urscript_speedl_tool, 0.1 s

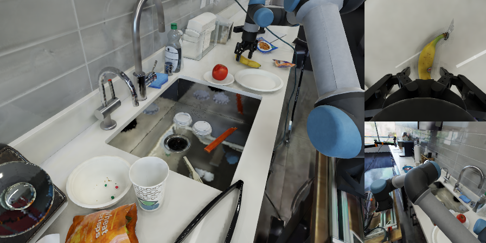R 369 487 1215, 0 100 1, 84 0 55, 85. Camera 512, 3 61 79, 100 -5 0

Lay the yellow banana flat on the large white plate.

speedl(in_tool([0.000, 0.004, -0.001, 0.00, 0.00, 0.00]), a=5)
rq_move(12)
